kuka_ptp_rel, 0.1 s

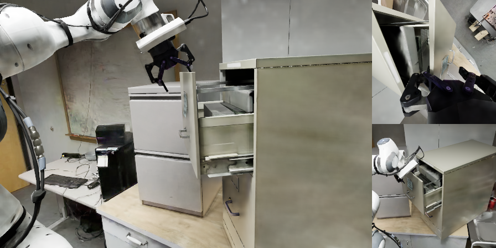R joints 1 -25 -7 -93 -13 94 -50, 452 -128 707, 40 -21 -89, -58 70 -42, 88. Camera -168 -555 750, 81 54 -23, 54 -84 -6

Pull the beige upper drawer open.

PTP_REL {A1 0.01, A2 -1.37, A3 1.05, A4 -1.05, A5 -0.02, A6 -0.54, A7 0.98}
